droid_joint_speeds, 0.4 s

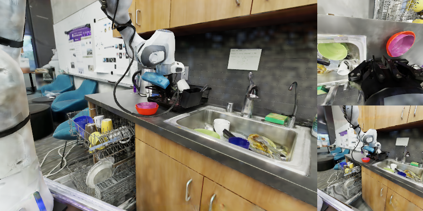R joints -26 11 8 -126 22 156 -14, 603 -180 101, 36 6 -93, 34 92 19, 32. Camera -163 -405 296, 91 31 -27, 33 -94 3

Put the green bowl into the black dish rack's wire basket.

[-0.07, 0.18, -0.10, 0.03, -0.07, 0.20, -0.11, 0.64]
